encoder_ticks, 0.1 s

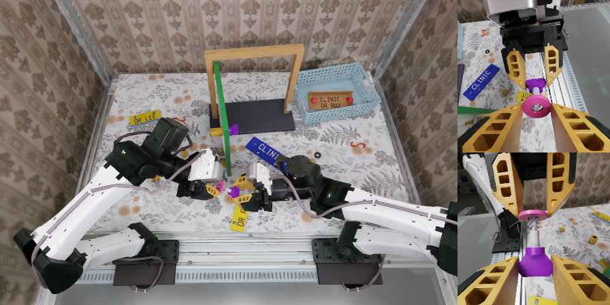R joints 59 57 31 10 -28 -4, 107 22 229, 4 97 -26, 100 -6 -7, 33. L joints -41 58 64 -62 39 45, 111 74 268, -8 -76 -64, -99 12 -1, 31. Camera -181 22 950, 49 3 -87, 0 -100 -3
2723,2696,2397,2157,1731,2003,33,1580,2713,2780,1345,2496,2559,31

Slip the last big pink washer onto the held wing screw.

2723,2696,2397,2157,1731,2003,0,1574,2714,2778,1354,2493,2552,0
